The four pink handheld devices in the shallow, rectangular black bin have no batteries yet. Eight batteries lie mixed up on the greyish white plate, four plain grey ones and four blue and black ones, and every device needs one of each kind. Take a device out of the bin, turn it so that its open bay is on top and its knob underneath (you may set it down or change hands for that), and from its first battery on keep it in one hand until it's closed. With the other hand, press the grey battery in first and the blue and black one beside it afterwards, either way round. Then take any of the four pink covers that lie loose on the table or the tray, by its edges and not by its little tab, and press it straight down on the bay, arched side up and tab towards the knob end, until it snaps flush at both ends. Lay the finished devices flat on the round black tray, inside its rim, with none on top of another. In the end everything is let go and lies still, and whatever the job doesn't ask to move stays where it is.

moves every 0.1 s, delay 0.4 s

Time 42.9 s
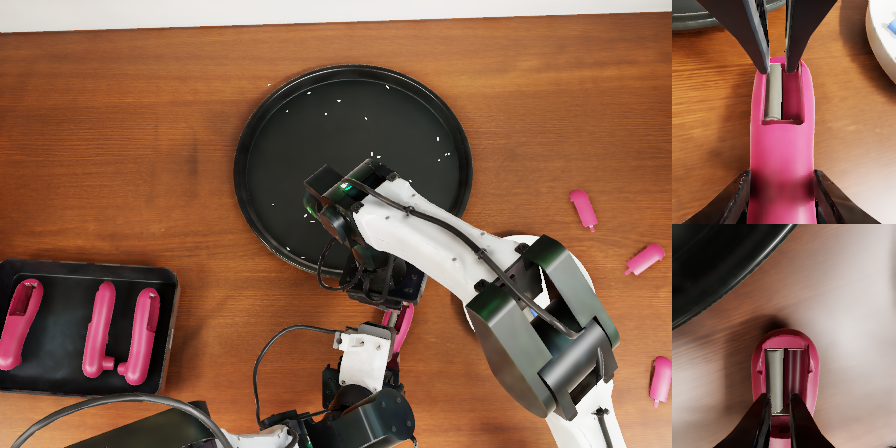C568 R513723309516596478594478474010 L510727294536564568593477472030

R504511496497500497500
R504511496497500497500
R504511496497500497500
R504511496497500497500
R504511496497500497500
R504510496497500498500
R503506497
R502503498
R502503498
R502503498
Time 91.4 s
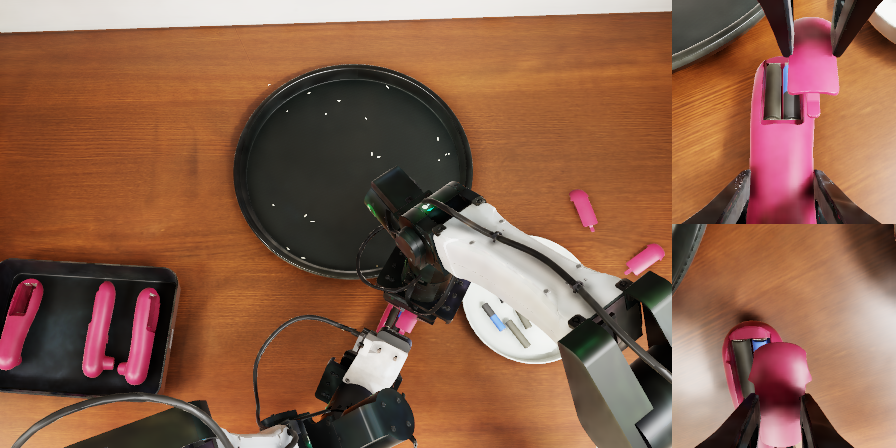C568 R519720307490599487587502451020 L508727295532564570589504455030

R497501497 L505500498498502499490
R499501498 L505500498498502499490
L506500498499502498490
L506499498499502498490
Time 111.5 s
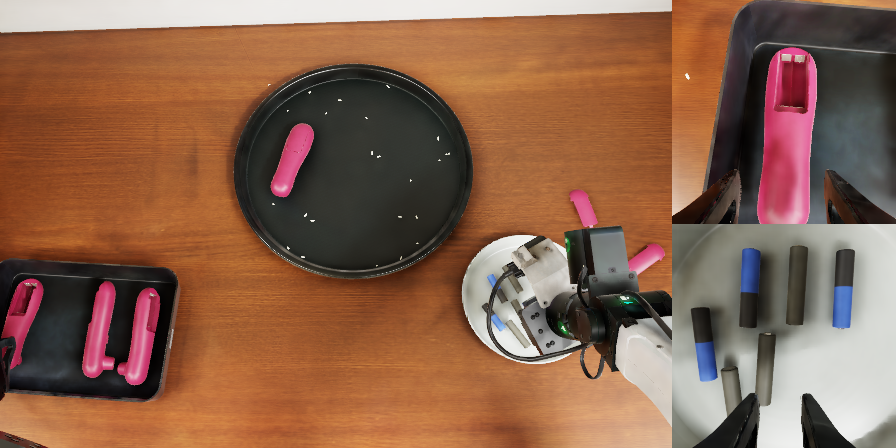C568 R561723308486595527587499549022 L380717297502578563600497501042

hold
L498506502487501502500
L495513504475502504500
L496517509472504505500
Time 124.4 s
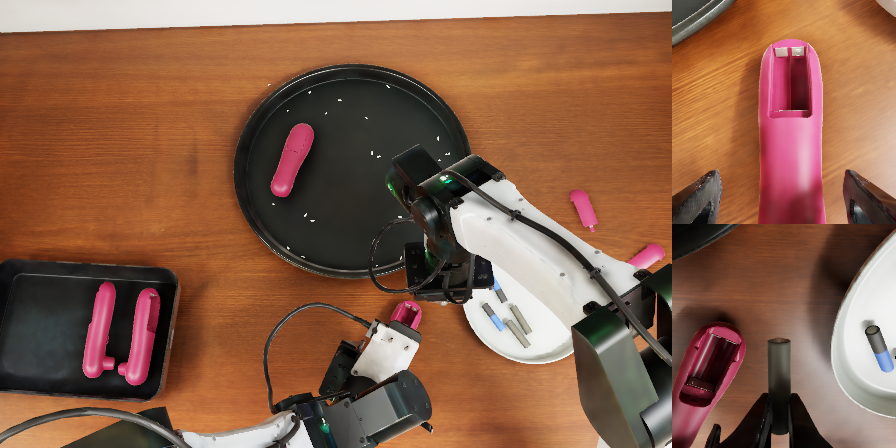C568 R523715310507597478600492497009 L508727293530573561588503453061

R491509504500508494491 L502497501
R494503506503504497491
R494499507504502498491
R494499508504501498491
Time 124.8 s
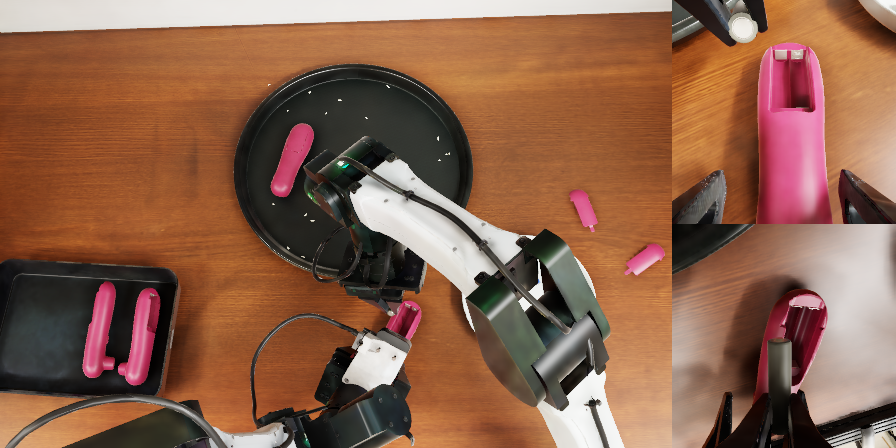C568 R511718307516592463595475480009 L509728293536567565588499452056

R494499508504501498491
R495499508504501499491
R495500507504501499491
R496500506503500499491
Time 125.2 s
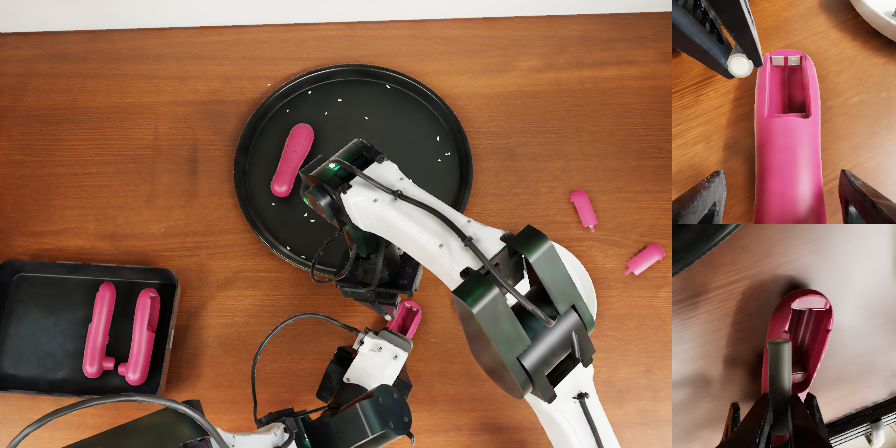C568 R511719306517591462594473478009 L509728293536567565588500452056

R497500504
R500500503
R502500502
R502500502
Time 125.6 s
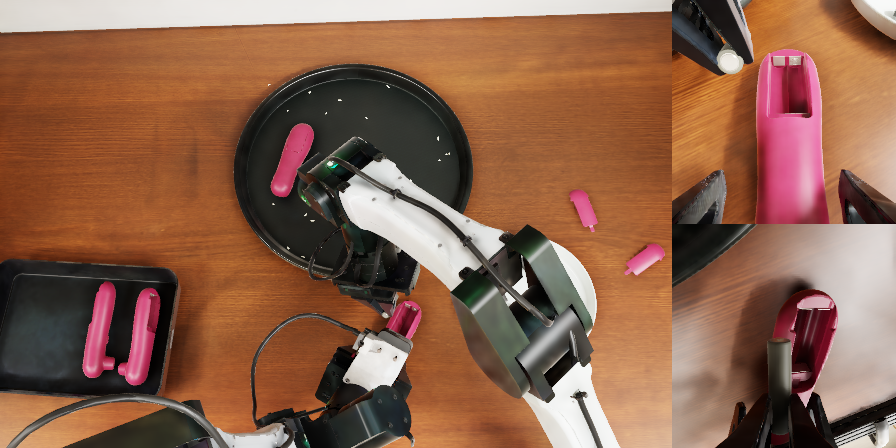C568 R510719307516592463594474476009 L509728293536567566588500452056

hold
hold
hold
hold
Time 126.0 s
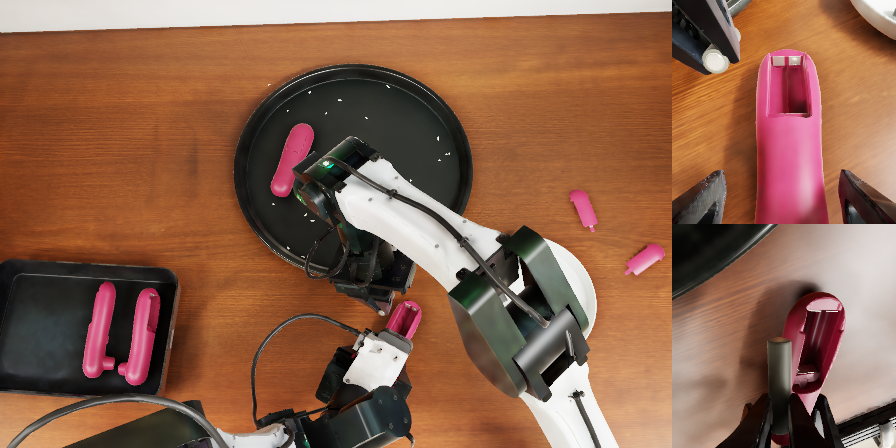C568 R509719308517592464593474476009 L509728293536567566588501452056

hold
L501501500500500499462
L500503499500500500462
L500504499499500501482
L499503499499499501488
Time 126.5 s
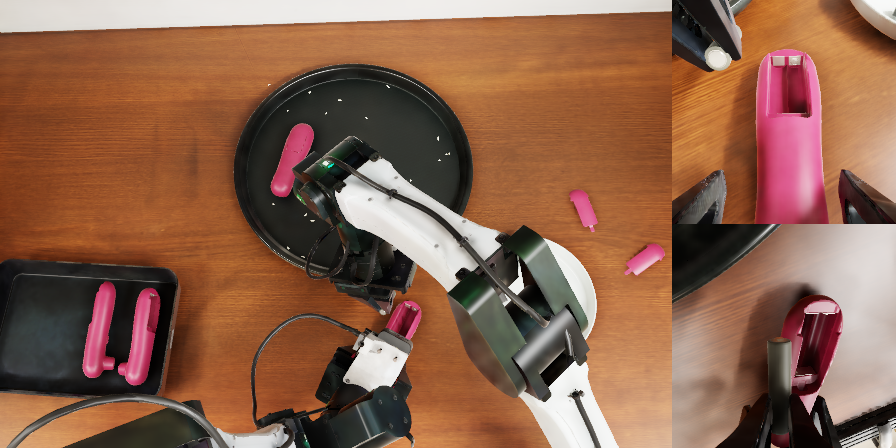C568 R510719308517592464593473476009 L509728293536567566588501452056

L499503499499500501488
L499503499499500501488
R501503498498500499491 L499503499495494495490
R503506496497500498491 L499503499492488489490
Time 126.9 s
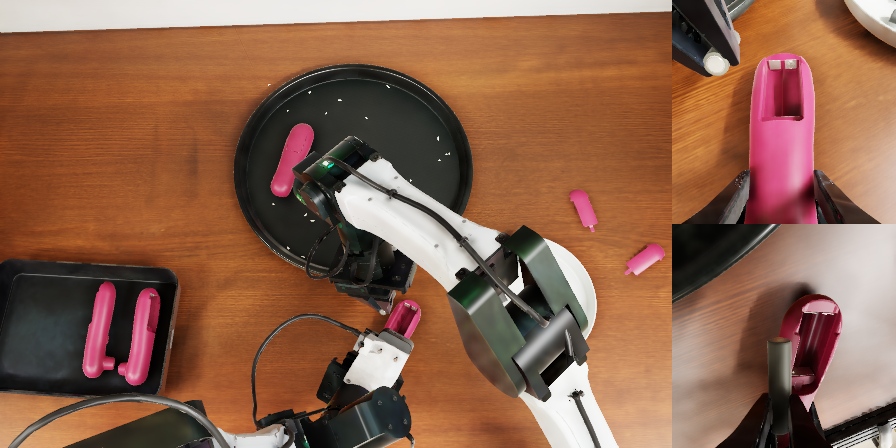C568 R510719308517592464593473476009 L509727293537565566588500452030

R502508496497499498491 L499503499490485485490
R501508497 L500503499489484484490
R501505498 L501504498491488487490
R500503499 L501503498493492490490
R500502499 L501504498495495494490
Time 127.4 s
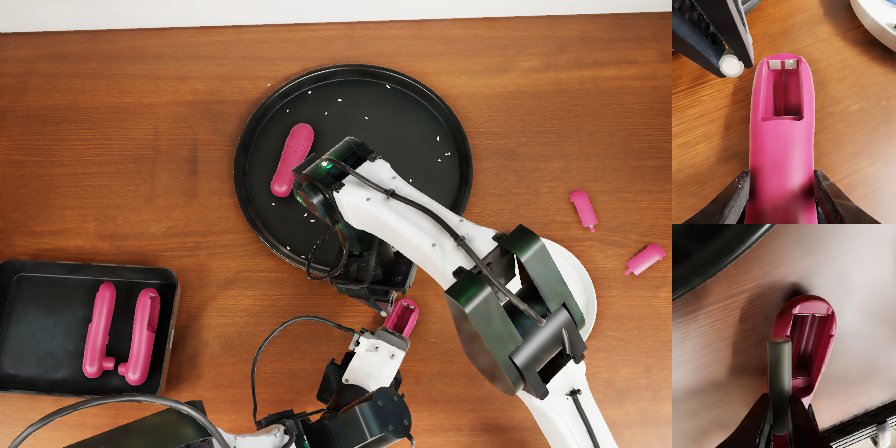C568 R510720308519591463593471477009 L509727294536565567591492459030

R500502499 L500504498496497497490
L500504498497498498490
L500504498497499499490
L500504498
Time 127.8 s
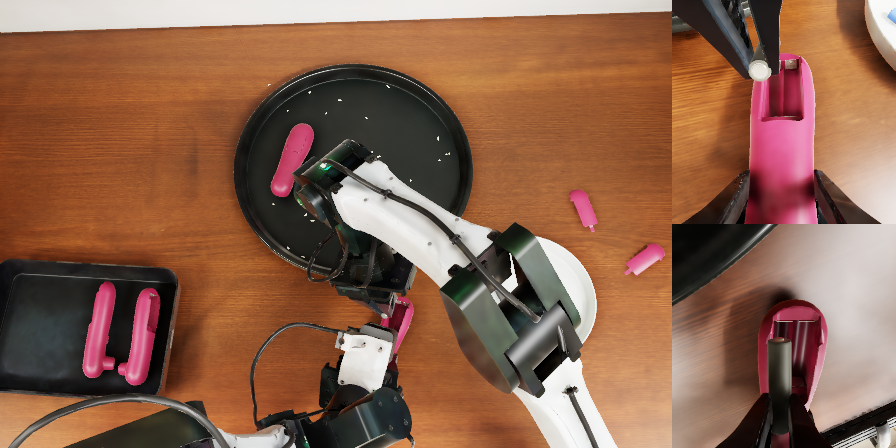C568 R510721307519590462593470477009 L509727294536565567593480469030

L500504499
L500504499
L500504499
L500503499
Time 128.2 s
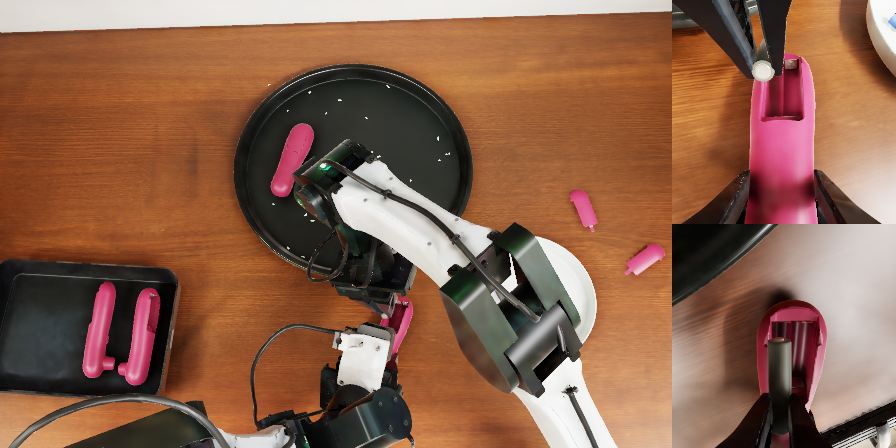C568 R510721307519590462593470477009 L509727294537565567593478470030

L499503499
L500503499
L500502500
L500502499
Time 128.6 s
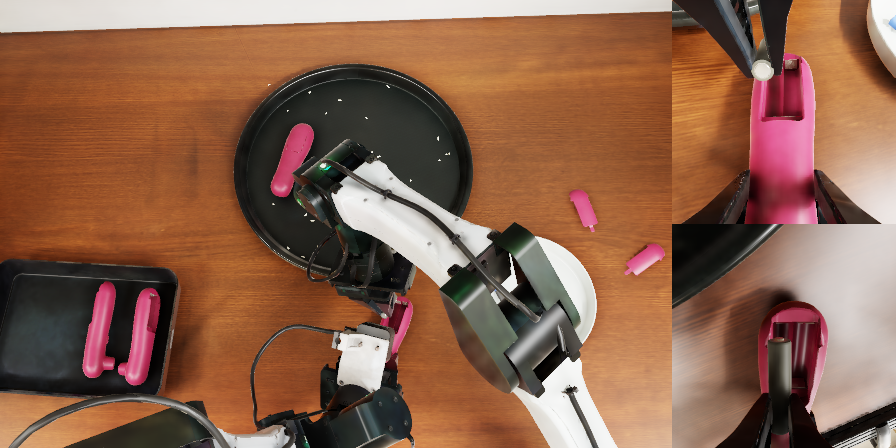C568 R510721308519591462593471477009 L509727294537565567593477471030

L500503499
L501502499
L500503499
L500502499
L500502499
L500502499
R502502498499502498491 L501502499
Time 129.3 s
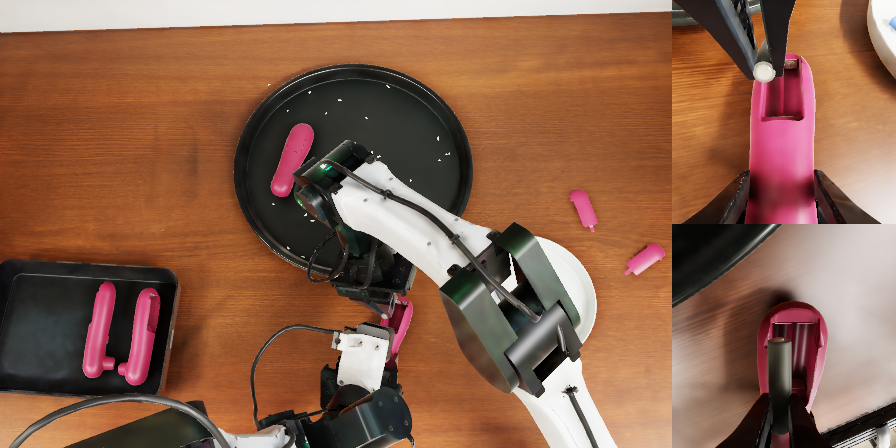C568 R510721307519590462593471478009 L509727294537565567593477471030

R504505497498503496491 L500502499
R504506498499503496491 L500502500
R503506499499503496491 L500502500
R502503501501503498491 L501502499
R500502503502502498491 L501502498
R500500503502502499491 L501502499
R500499503502502499491 L501502499
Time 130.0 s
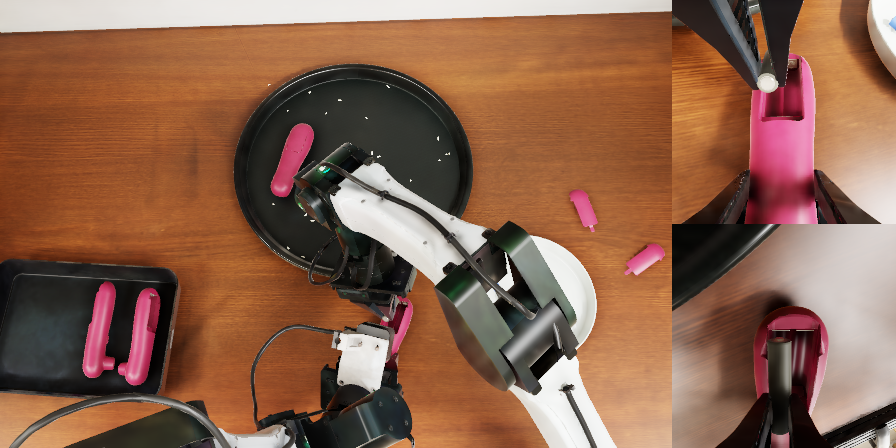C568 R511723307521589460592468478009 L509727294537565567593477471030

R500499503502502499491 L500502499
R500499503502502499491 L501502499
R500499503 L500502499
R500499503
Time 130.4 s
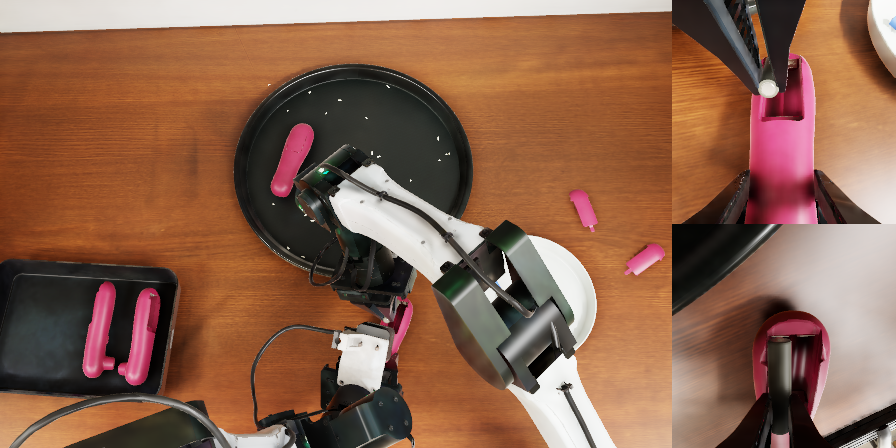C568 R511724307521589460592468477009 L509727294537565567593477471030

R500499502 L500502499
R500499502 L501502499
L500502499
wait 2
L501502499
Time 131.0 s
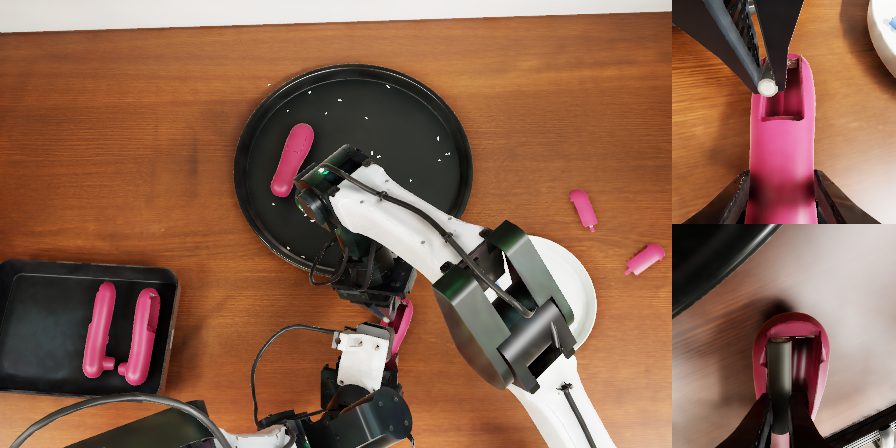C568 R511724307521589460591467476009 L509727294537565567593477471030

L501502499
L500502499
L500502499
L500502499
L500502499
L500502499
R500499501500500500514 L500502498
R500499501500500500508 L501502498
R500499501500500500505 L501502499
hold
R498499500
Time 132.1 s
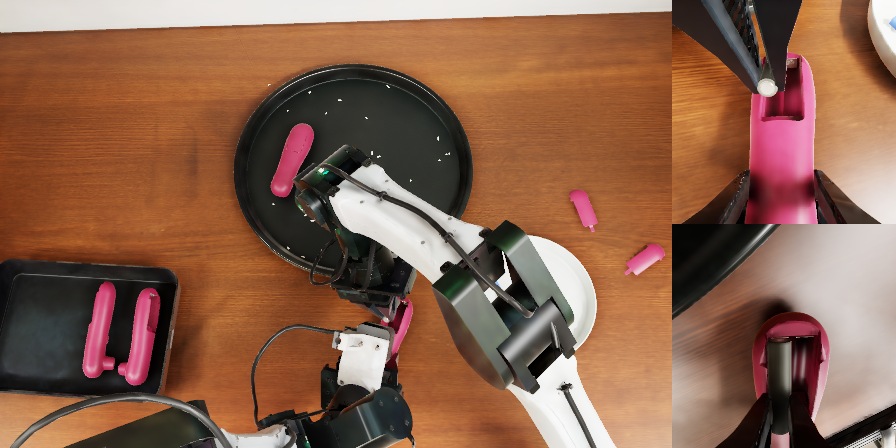C568 R511724307522589461591467475011 L509727294536565567593477471030

R498499500 L500502499
L500502498
R500498498499500501500 L501502498
R501496498499499500500 L501502499
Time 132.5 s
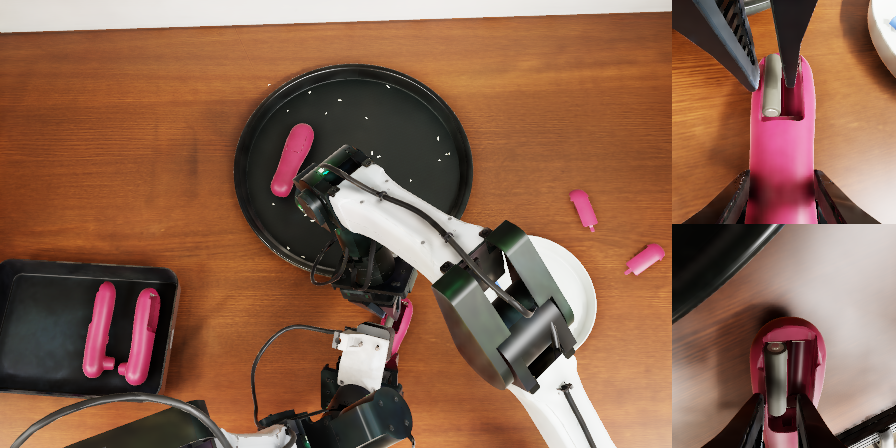C568 R511724307523590462591467476017 L509727294536565567593477471030

R506496502499500500493
R510497507500501501493
R508497508 L500502499
R508497506 L500502499
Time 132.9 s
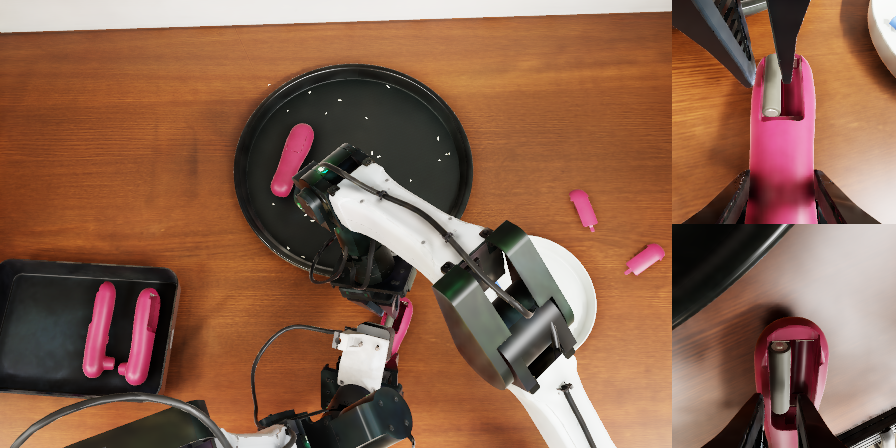C568 R511724308522590462591467475017 L509727294536565567593477471030

R505497504 L500502498
R503497502 L501502498
R503497502 L500502499
R503497502
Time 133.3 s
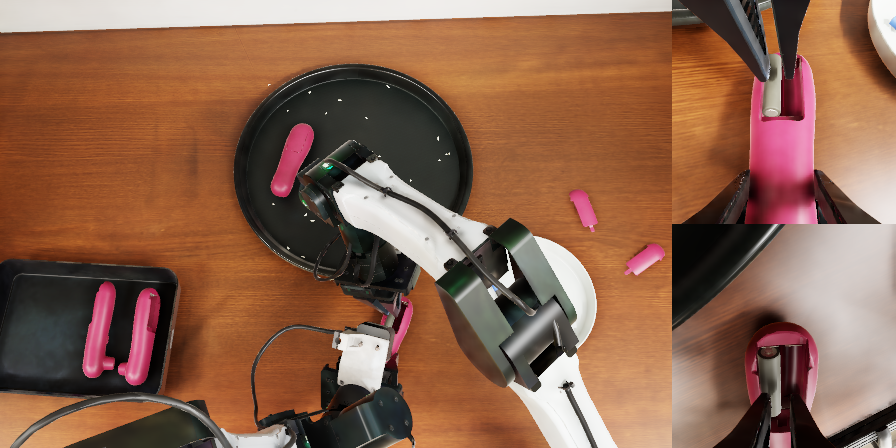C568 R513724309522589461591466474011 L509727294536565567593477471030

R503497502 L500502499
R502497501 L500502498
R501497501 L500502498
R501497500 L500502499
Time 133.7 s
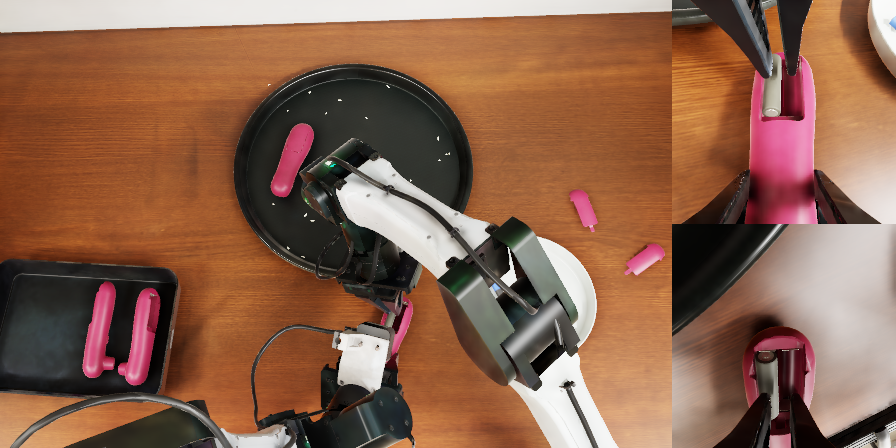C568 R513724309522589461591467475010 L509727294536565567593477471030

R501497500
R501498499 L500502499
L500502498
L500502498
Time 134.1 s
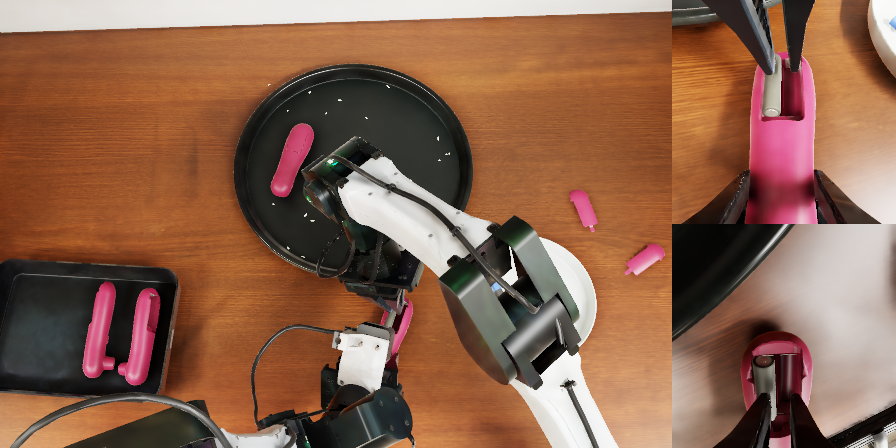C568 R513724309522589461591467475010 L509727294536565567593477471030

hold
hold
hold
R498503500
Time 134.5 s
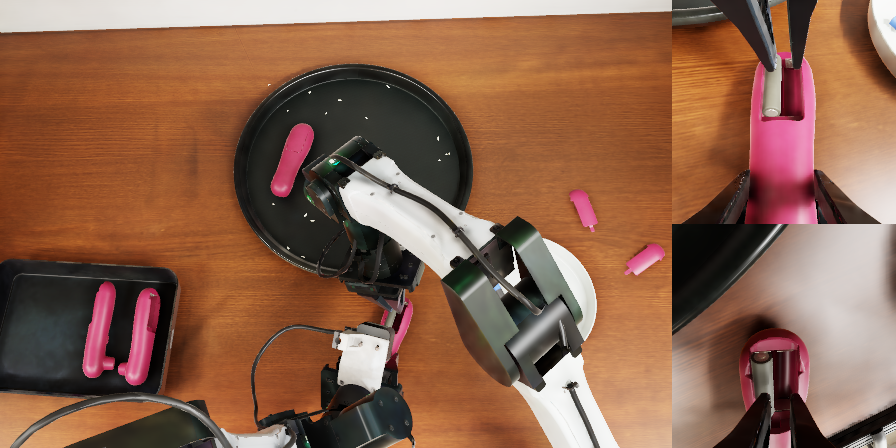C568 R514723309522590461591467475010 L509727294536565567593477471030

R497505499499500501500
R497503499
R498501499
R499504497497500499500
R500508496496500499500
R499508496496500499500
R499509497496500499500
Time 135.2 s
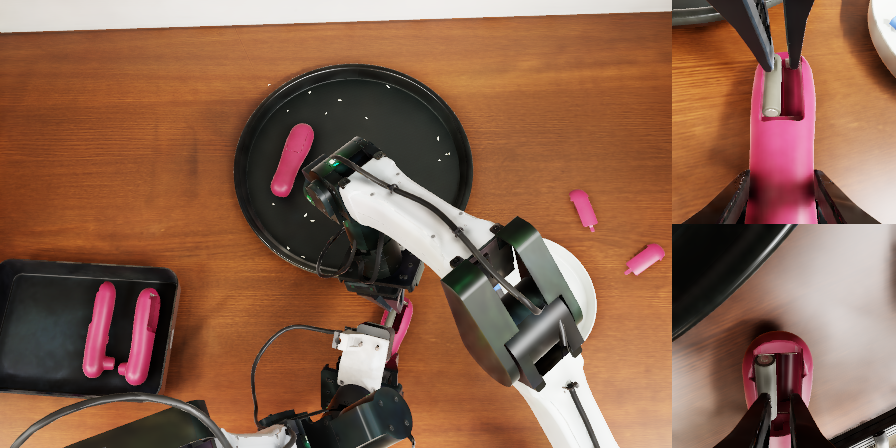C568 R513723309521590462591468475010 L509727294536565567593477471030

R499509497497500499500
R499509497497500499500
R499509496497501499500
R499509496496501499500
R500508497497501499500
R500508497497500499500
R499505498
R499503499
R499502499
R500502500
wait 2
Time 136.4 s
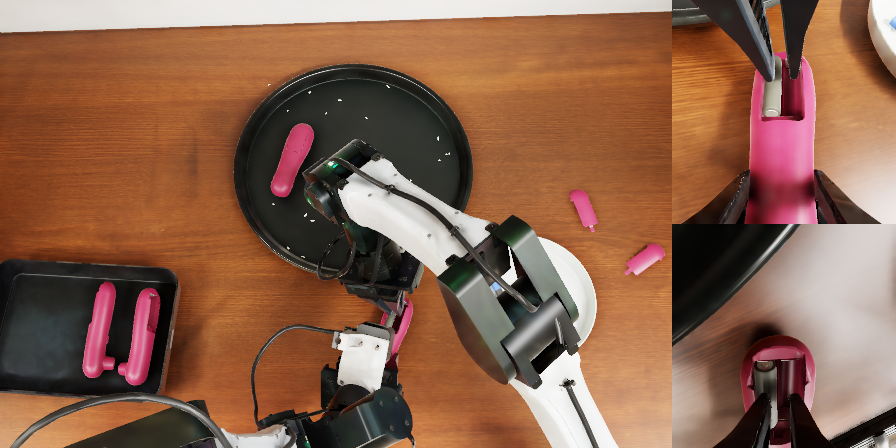C568 R514725309522589460591467476010 L509727294536565567593477471030

hold
hold
R499510499
R498519498499500499500
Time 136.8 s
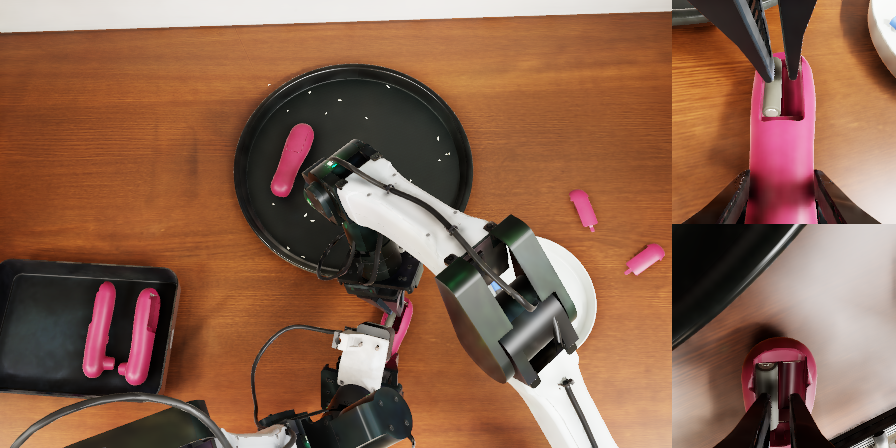C568 R514725309522589460591466476010 L509727294536565567593477471030

R497527497498500499500
R498533496497500498500
R498531497497500499500
R499530496
R499530496
R499529496
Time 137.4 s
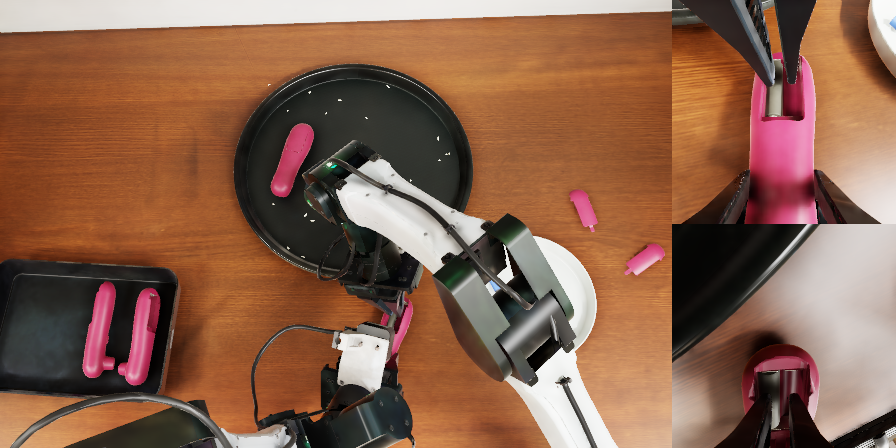C568 R514726309523588459591466476009 L509727294536565567593477471030

R499529496
R499530496
R499530496
R499529496
R496506505501500501500
R493482513505500504500
R493476512503500503500
R492471510502500502500
R495480505
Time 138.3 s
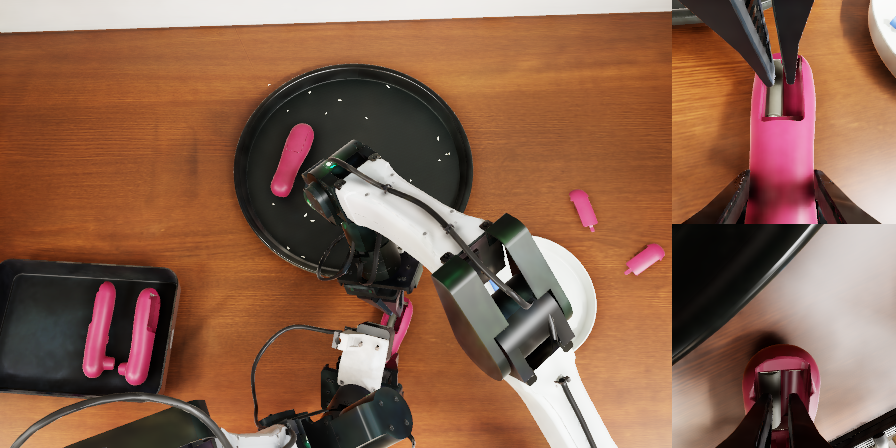C568 R514726309523588459591465477009 L509727294536565567593477472030

R498494501500500500500
hold
R498497500
R497494502
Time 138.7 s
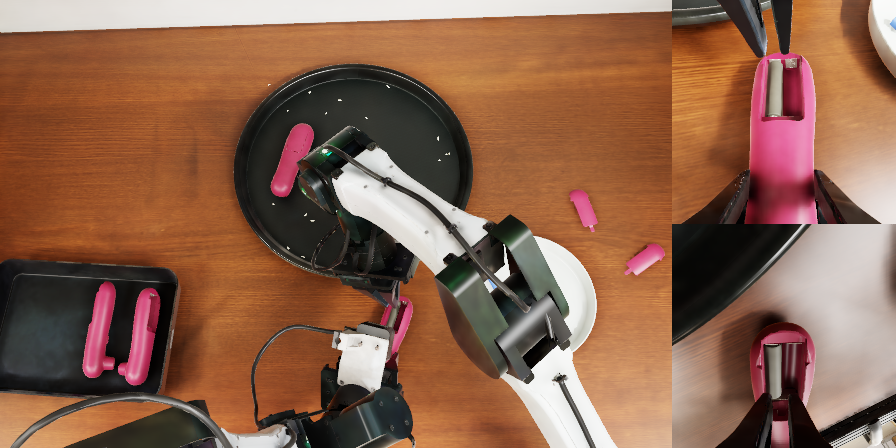C568 R512720311522588459591466477009 L509727294536565567593477472030

R498493502
R521483504506486509500 L500502499
R543474506510471516500
R564467508517462521500 L500502498
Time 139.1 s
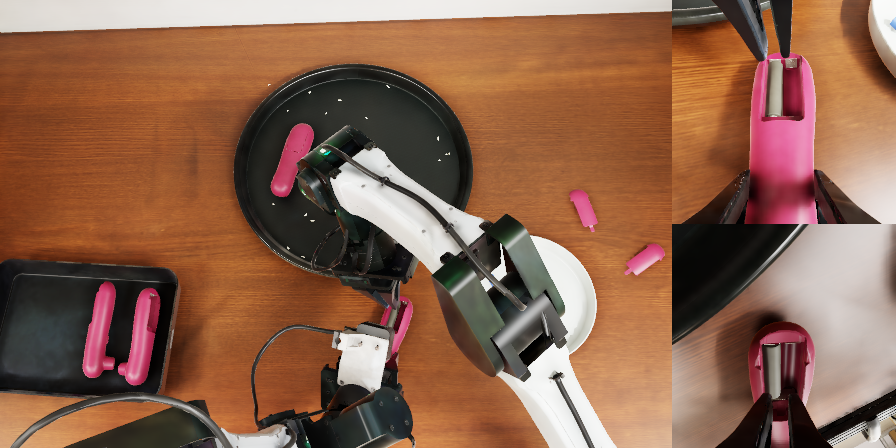C568 R512722310523587457591465477009 L509727294536565567593477472030

R571463515523459525500 L500502498
R573471514527458522500 L500502498
R572482510528457518500 L501501499
R567490507528461513508 L500502499
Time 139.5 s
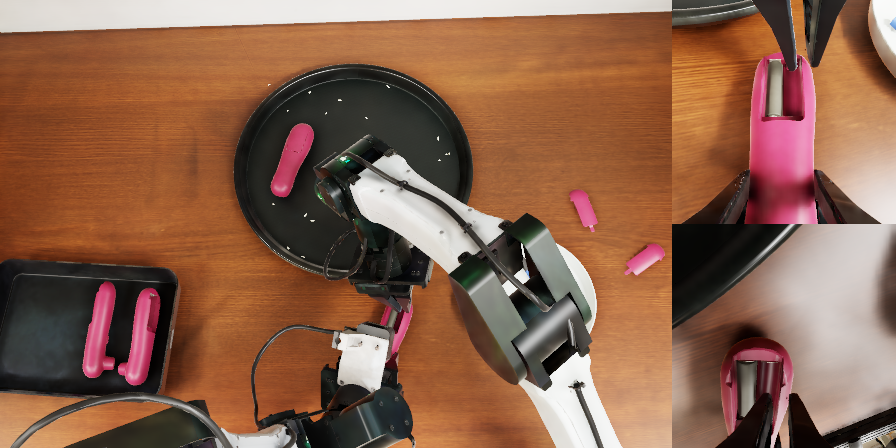C568 R522721311517593467597479491009 L509727294536565567593477472030

R562493507528464510508 L501501499
R552496508525472506507 L501502498
R543500507522477503500 L501501498
R526508505513483501506
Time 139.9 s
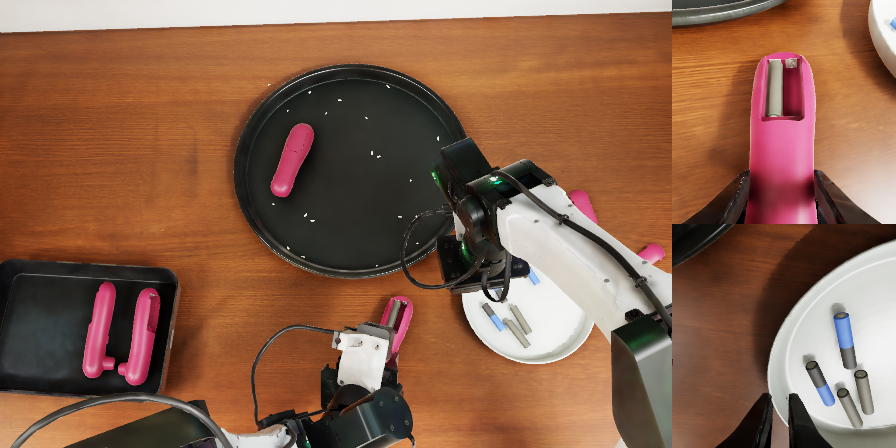C568 R545716317497600503597502522013 L509727294536565567593477472030

R515515503506488501500
R504516501502492501500
R500519497498495501500
R498513494498497501500
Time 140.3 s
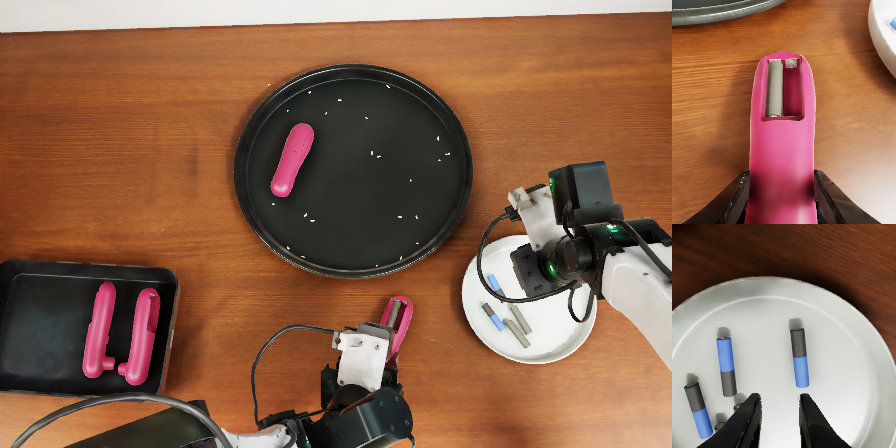C568 R563717322490596526591499541021 L509727294536565567593477472030

R499506496
R499501496
R499500496
R500501496
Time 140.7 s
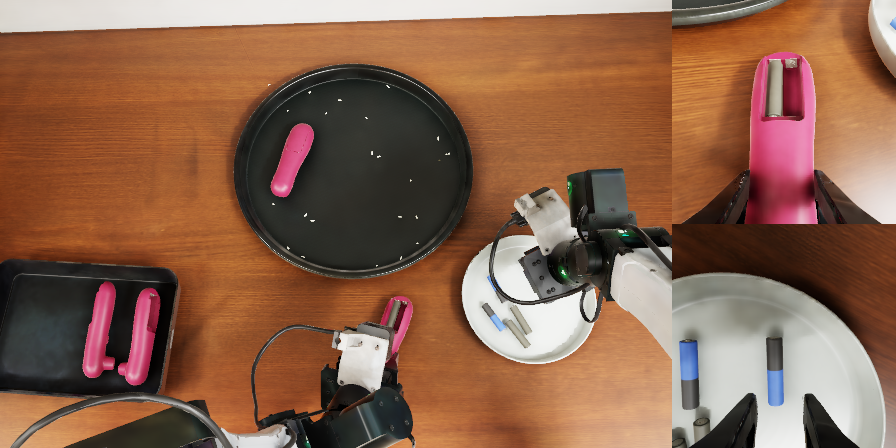C568 R564723323488596525589499547023 L509727294536565567593477472030

R500501496
R500499497
R500497499
R500496501
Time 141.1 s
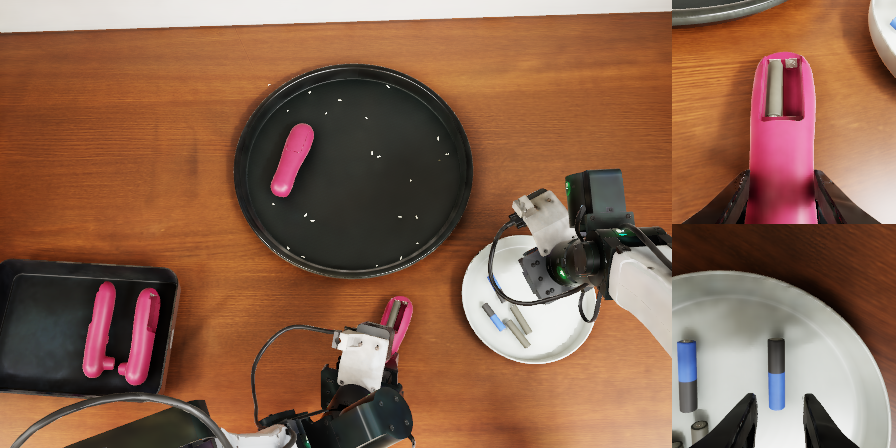C568 R563723323487596525588499547023 L509727294536565567593477472030

R500495501
R500495502
R500497501
hold
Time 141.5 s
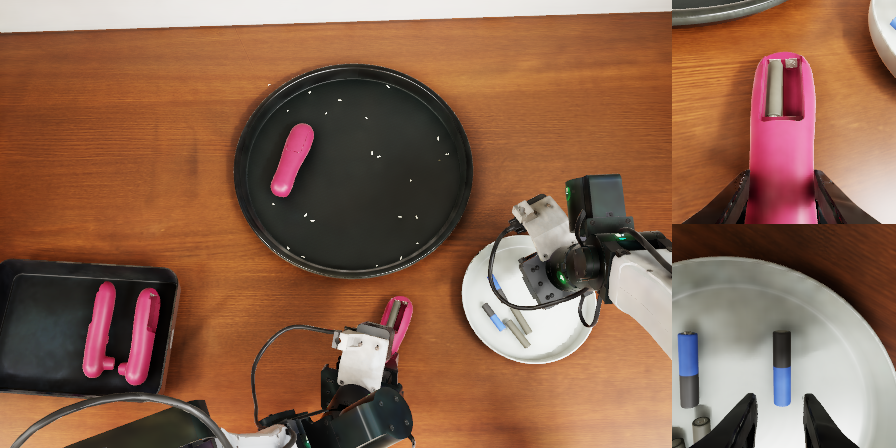C568 R563724322487596524588500547023 L509727294536565567593477472030

hold
hold
R502506499498500499500
R503513499496500498500
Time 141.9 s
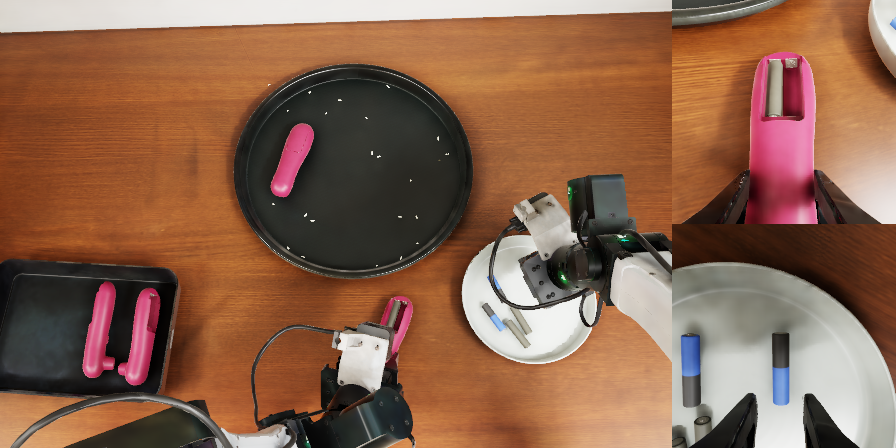C568 R563723322487596526588500547023 L509727294536565567593477472030

R503518498495500498500
R502523497494500498500
R502522497494500498500
R503520496494500498500
R503516496495500498500
R502512497496500498500
R502510498497500498500
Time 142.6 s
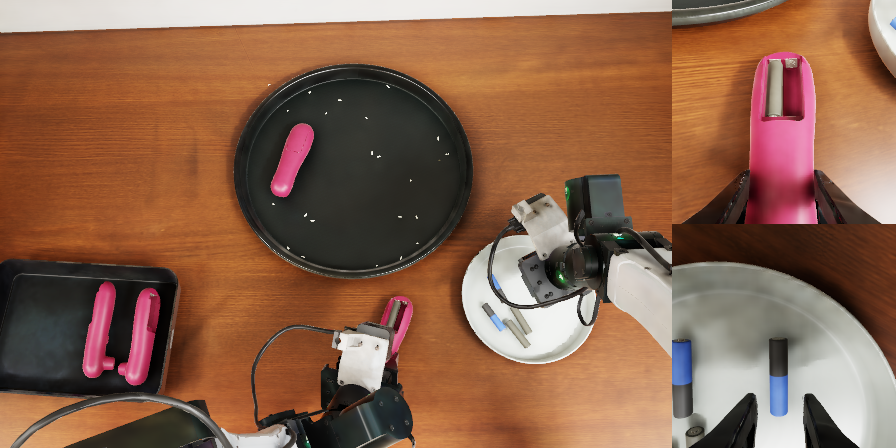C568 R563726323487596524588500547023 L509727294536565567593477472030

R503510497497500498500
R503510497496500498500
R502510496496500498500
R502510496496500498500
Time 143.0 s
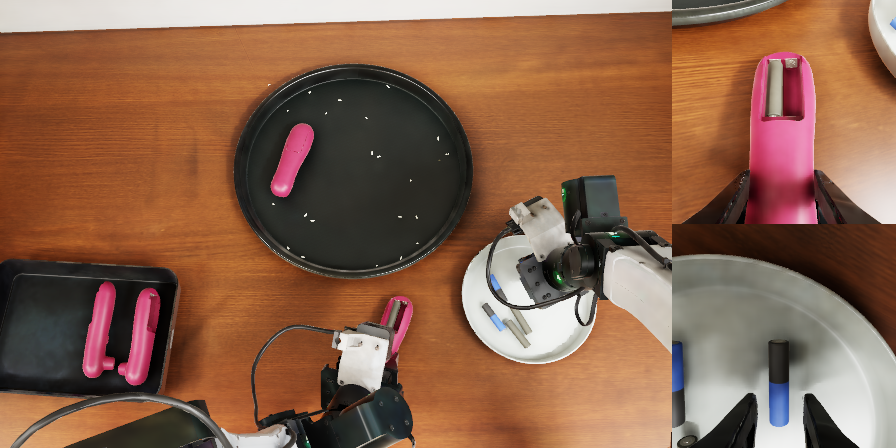C568 R563728323487597523588501548023 L509727294536565567593477472030

R502506498497500498500
R502503499
hold
hold
